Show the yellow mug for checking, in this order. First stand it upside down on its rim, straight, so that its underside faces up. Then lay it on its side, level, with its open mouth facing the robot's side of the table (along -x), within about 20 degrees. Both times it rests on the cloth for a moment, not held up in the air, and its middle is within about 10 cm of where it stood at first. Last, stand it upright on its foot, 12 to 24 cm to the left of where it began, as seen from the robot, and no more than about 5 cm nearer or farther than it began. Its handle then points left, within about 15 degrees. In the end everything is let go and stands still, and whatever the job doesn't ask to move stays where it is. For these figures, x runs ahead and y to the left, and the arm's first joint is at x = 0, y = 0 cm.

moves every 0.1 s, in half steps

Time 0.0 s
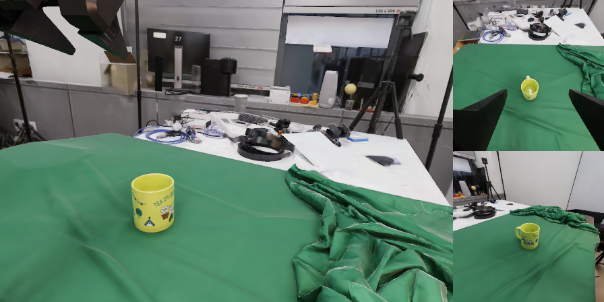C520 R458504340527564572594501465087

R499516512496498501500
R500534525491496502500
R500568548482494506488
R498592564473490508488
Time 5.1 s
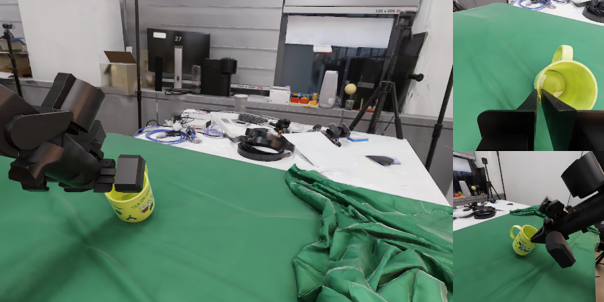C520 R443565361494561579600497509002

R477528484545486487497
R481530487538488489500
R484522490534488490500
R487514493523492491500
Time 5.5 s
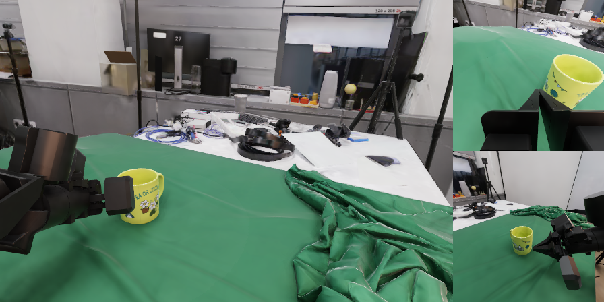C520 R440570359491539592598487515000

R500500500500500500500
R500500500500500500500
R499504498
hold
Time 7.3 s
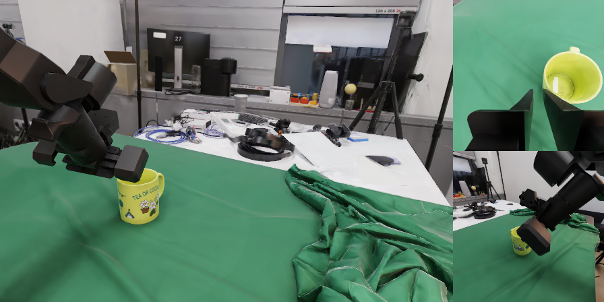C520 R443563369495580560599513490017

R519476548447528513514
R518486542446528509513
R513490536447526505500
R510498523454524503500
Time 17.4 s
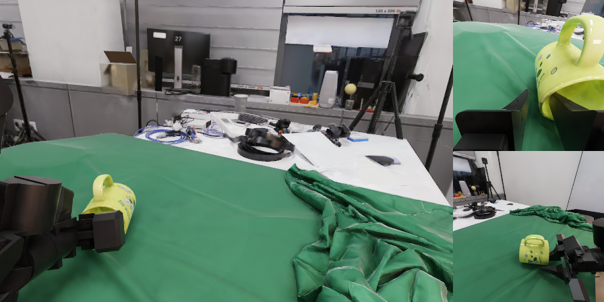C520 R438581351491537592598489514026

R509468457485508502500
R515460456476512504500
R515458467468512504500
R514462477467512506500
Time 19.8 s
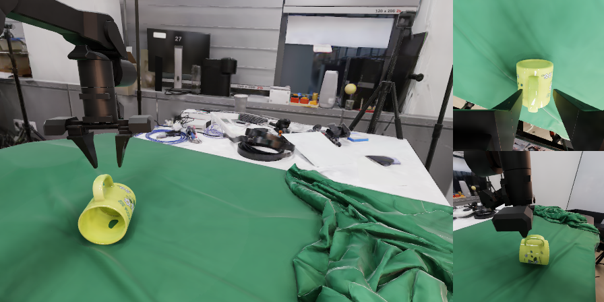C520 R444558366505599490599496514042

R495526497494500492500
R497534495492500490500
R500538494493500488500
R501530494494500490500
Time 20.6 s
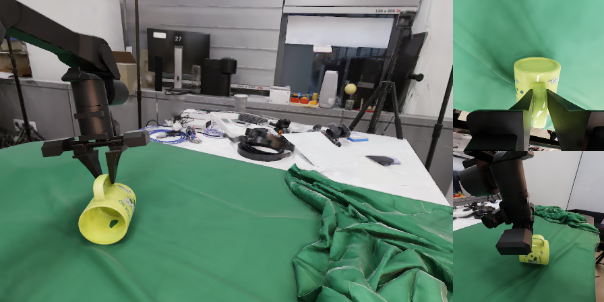C520 R444566365514598484598488516015

R501498502500500500486
R500498502500500500486
R500500500500500500486
hold
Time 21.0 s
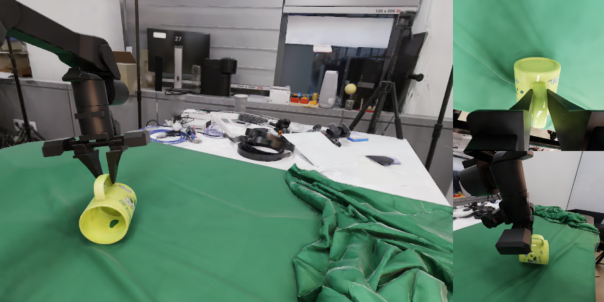C520 R444566365514598484598488515014

hold
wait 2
R502482500506502501490
R506464501510504501490
R511452505531508502490
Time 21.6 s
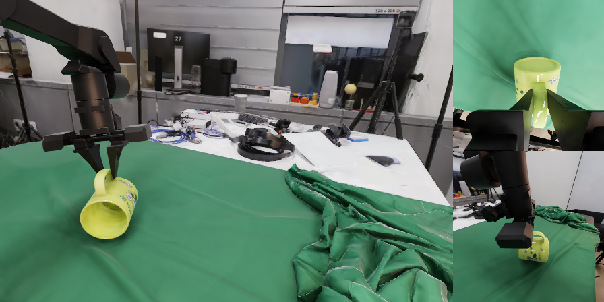C520 R445562365514598489598488513014

R521448507547514502490
R526462511560518501490
R523470514564516502490
R524484510562514501490
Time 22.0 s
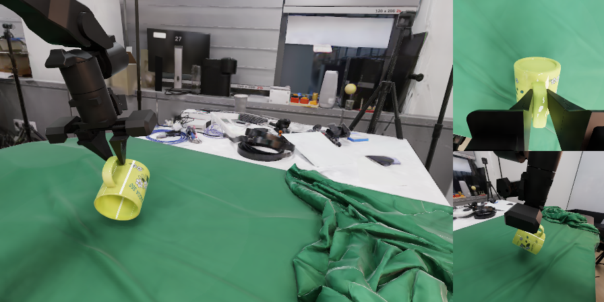C520 R450555367514595527599487497014

R522488510562512501490
R523496508560512501490
R522500510560510499490
R520508511558508498490
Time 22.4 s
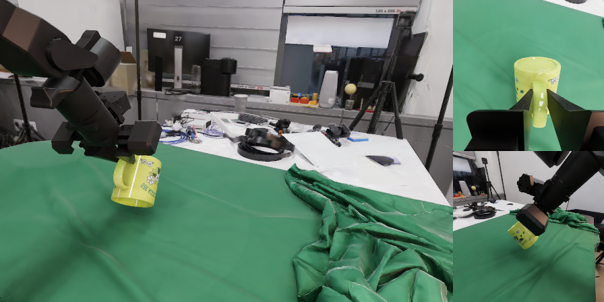C520 R454555368517577561598491484014

R520512511558506498490
R517520513554504497490
R517524513553504495490
R517530515551502495490
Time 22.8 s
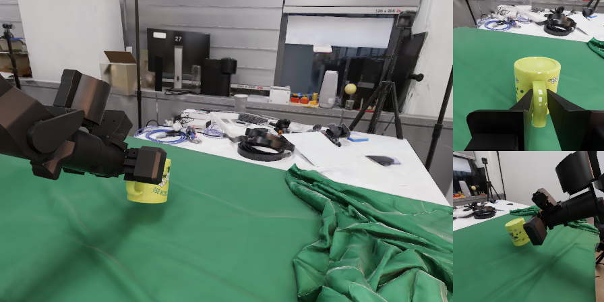C520 R458561371521549585597496478014

R517536515549502496490
R513534514543500494490
R513530512539500493490
R510520511528498495490
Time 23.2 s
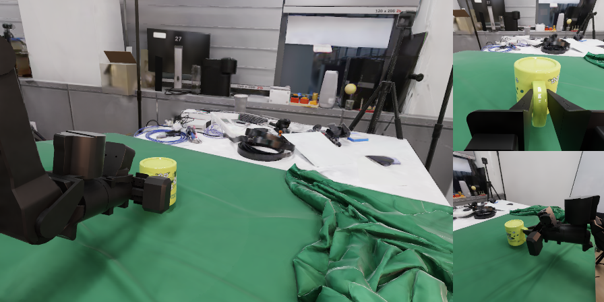C520 R461568373523523595597499477014

R506512508519498497490
R500502506511498499490
hold
R500496502
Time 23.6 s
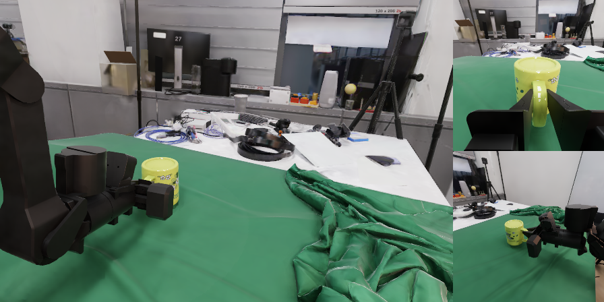C520 R462569374523517596597500477014

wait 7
R500504500
R500512500
R498518500498502500490
R500520502
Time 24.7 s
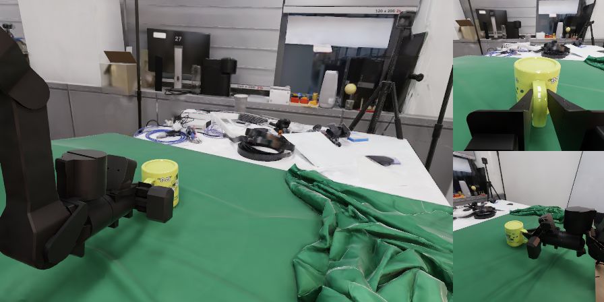C520 R461571374523517596597500477014

R500516502
R498508501
R499508498
R499506498
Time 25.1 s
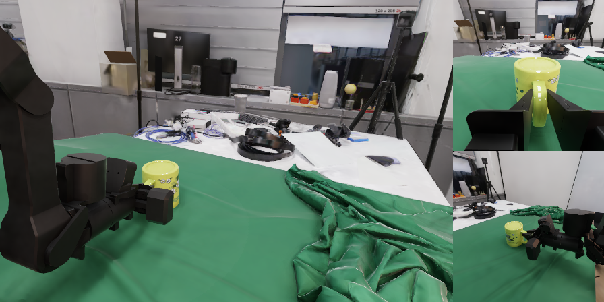C520 R462572375523516596597499476014

R500506498
R499506498
R500504498
R499506498
hold
R500504498
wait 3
R498502500500500500517
R498500500500500500517
R500500500500500500516
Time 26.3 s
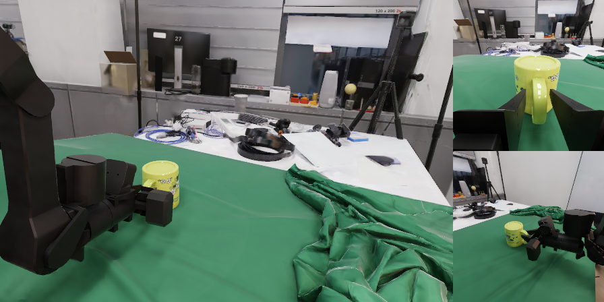C520 R462573374523516596597499476032

hold
R501496502
hold
hold
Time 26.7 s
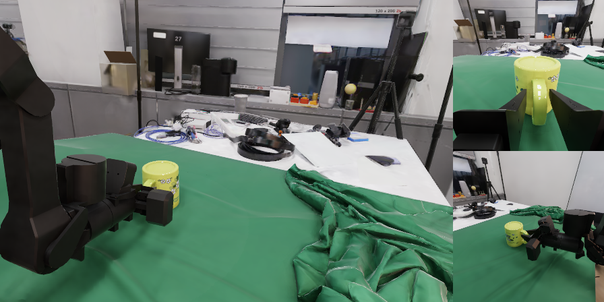C520 R462573374523516596597499476031

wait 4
R500498500
R500494502
R501496502
R501498502500498502500
R500496502500498502469
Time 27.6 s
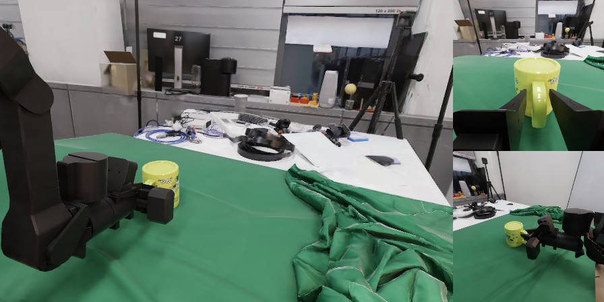C520 R462572375523516596597500477024

R500498500500498500469
R500500500500500500484
R500500500500500500486
R500500500500500500486
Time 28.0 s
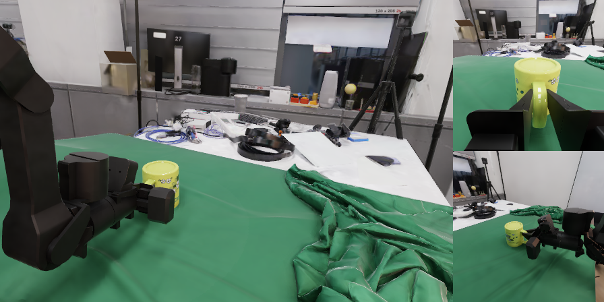C520 R462572375522516596597500477014

R500498500500500500486
hold
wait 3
R500484498498500501490
R499470498493500502490
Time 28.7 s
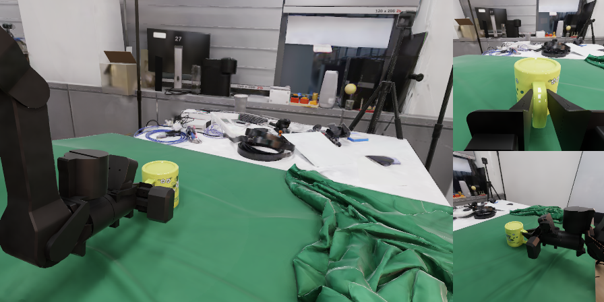C520 R462571374522519596597500477014

R496454493480500507490
R495444486470500513490
R492450483463500517490
R494460484458500518490
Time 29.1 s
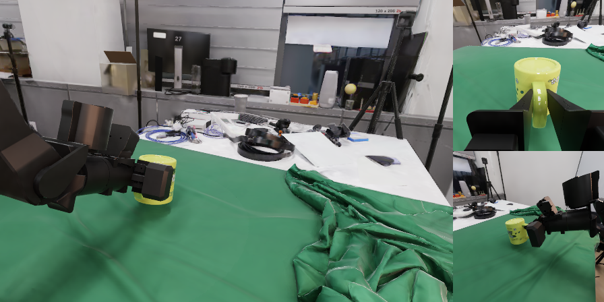C520 R461562372520541589597504477014

R493464486456500518490
R495468486454500517490
R495474486454500519490
R495476486451500521490
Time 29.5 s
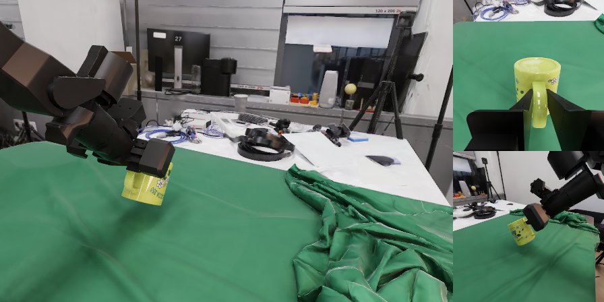C520 R459556369512570570596508475014

R495484488449502522490
R495486488449502522490
R495496488447502521490
R495502488445502521490
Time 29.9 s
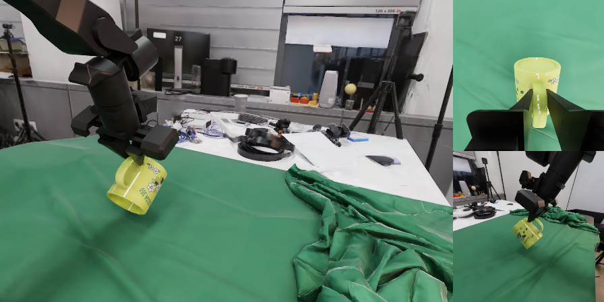C520 R458554366501592540594513469014

R494518490445502521490
R497530489445502523490
R495534488449502520490
R494530490456502518490
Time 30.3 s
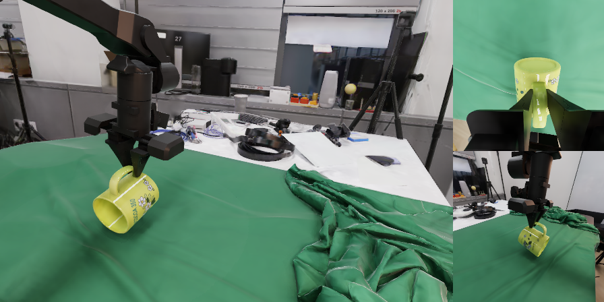C520 R457560364487599504592513463014

R498520493470502511490
R498512493480502507490
R499504498491502504490
hold
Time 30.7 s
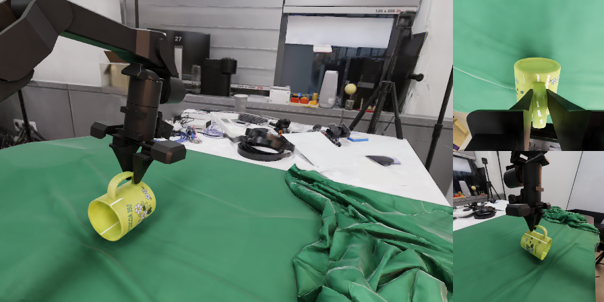C520 R457563363483598492591512460014

hold
hold
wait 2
R500506502
R500514500
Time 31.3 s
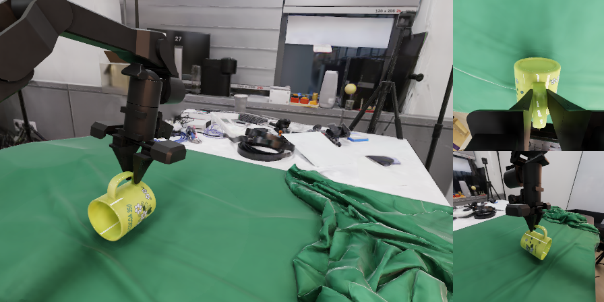C520 R457563364483598492591513460014

R500518500
R500518500
R500512500
R500510502
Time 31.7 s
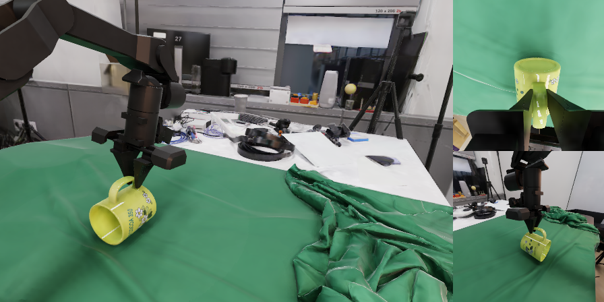C520 R457565364483598493591513460014

R500508500
R500504500
R500504498
R500504498
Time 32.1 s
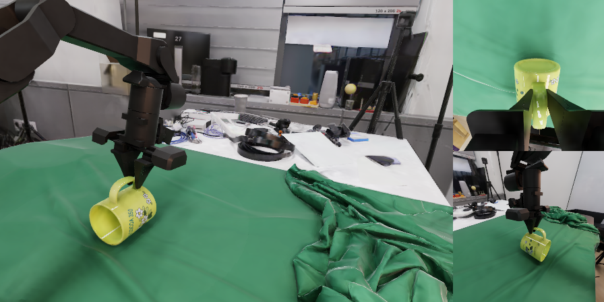C520 R457566364483598493591513460014

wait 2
R498504500
R498502500498500501517
R498502500498500501517
R500500500500500500516
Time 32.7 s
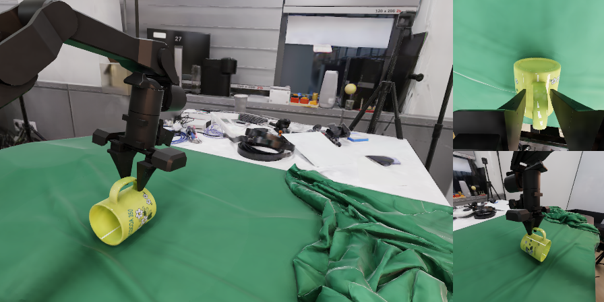C520 R457567364482598491591513460032

R500500500
hold
hold
hold
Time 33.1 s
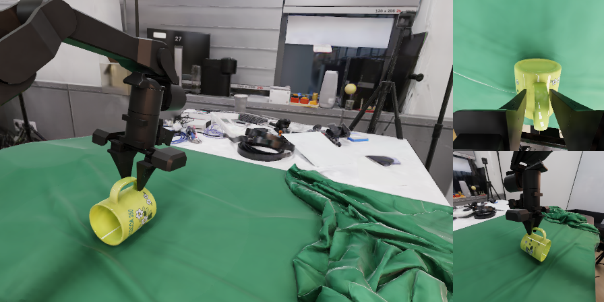C520 R457566364482598492591513460031

R500488498506500493500
R503476497514500487500
R500462485529500476500
R497454472540500467500
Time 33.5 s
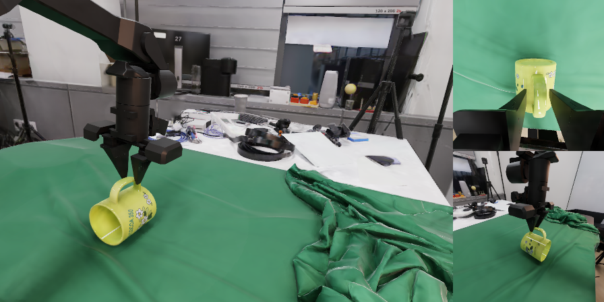C520 R457561362493600505592508462031

R484464457547500463500
R475474452551502462500
R465494445553502464500
R459506444556500467500
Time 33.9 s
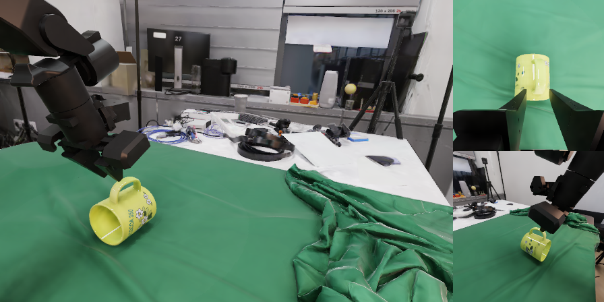C520 R451557352518590539593498463031

R453522451557498471500
R452532461558496476500
R457542474554498481500
R463546484553498487500
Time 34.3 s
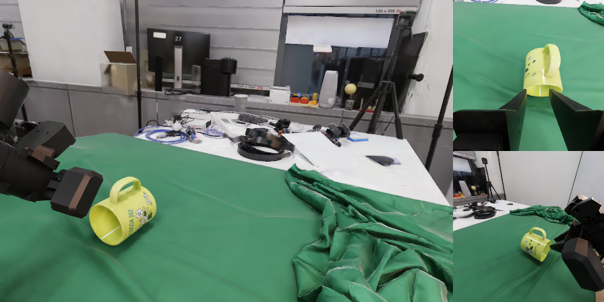C520 R442564345529564571593497464031

R472544495547500494500
R479544503540502496500
R489540510534504496500
R491536510530504497500
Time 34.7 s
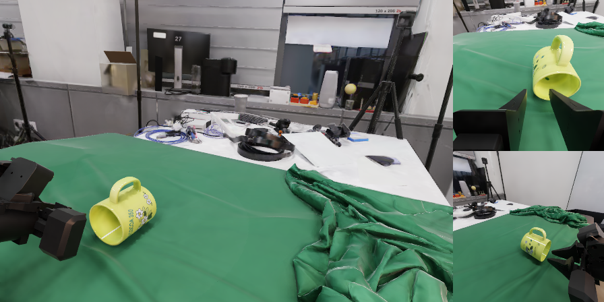C520 R438572346532542585593504463031

R498526510521504499500
R500518506514504502500
R501506504508502502500
hold
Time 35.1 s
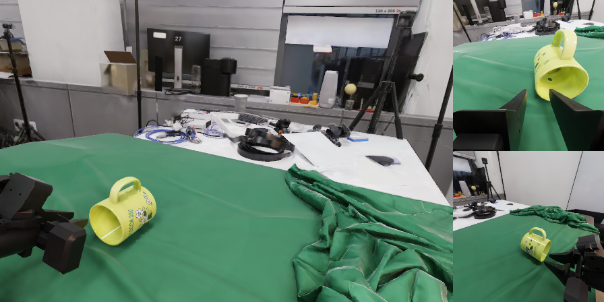C520 R438575347534534588592508462031

hold
hold
hold
R506504510
R509506523502500500500
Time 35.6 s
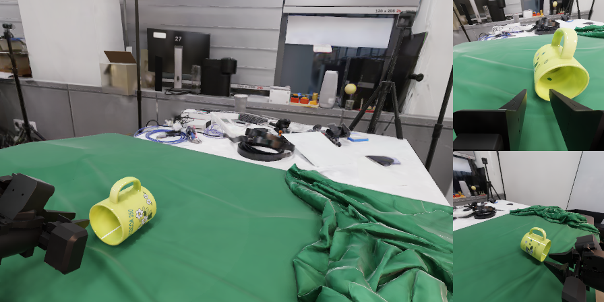C520 R439576348534534587592508461031

R511508536504500501500
R515510539
R517510537504500501500
R516512535
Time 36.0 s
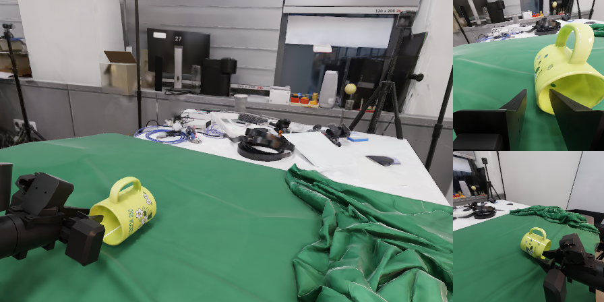C520 R442578356534533588592510461031

R510508525
R506506518
R502502509502500499469
R501500502502500499469
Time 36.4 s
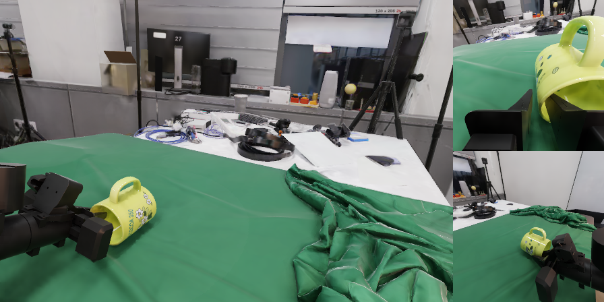C520 R443579359534532589592510461010

R502498500502500500484
hold
hold
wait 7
R498484501496498499496
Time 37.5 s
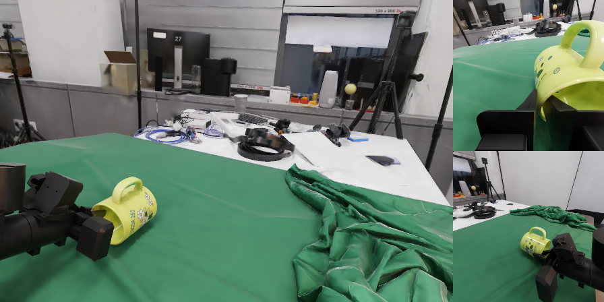C520 R443579359534532588592510461004

R495468503495498497496
R486458507483490487496
R478450513470484480496
R471458517459476473497
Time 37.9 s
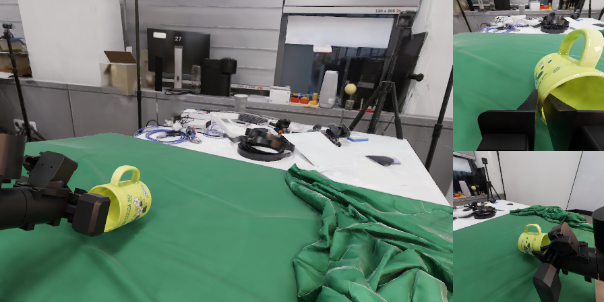C520 R440572360530544585595496469003

R466470518456472472497
R464482518452468469497
R466488518450464469497
R466488518452460471497
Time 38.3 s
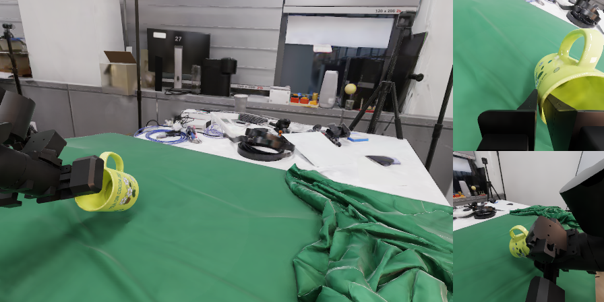C520 R433570362523564574596473494003

R464486518451460473497
R466486518451458473497
R466486518451456475497
R470488519450454477497
